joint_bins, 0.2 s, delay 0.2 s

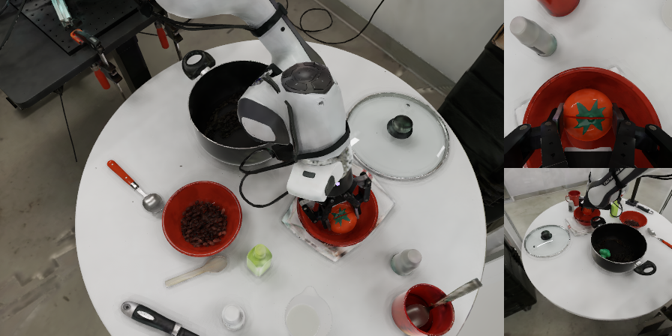R joints -9 80 9 -58 -19 161 38, 836 -33 66, 41 0 -91, -46 -87 -21, 55. Camera 878 -336 774, -32 34 -89, 74 68 -1

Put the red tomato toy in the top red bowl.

128 128 128 128 128 128 128 44
